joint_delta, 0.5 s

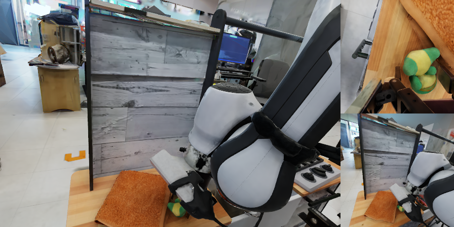R joints 28 62 -2 -105 -5 174 102, 542 277 129, 13 4 -99, 93 35 13, 58. Camera 256 483 525, 84 -38 -37, -36 -92 14

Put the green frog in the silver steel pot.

R501502500500500504504460
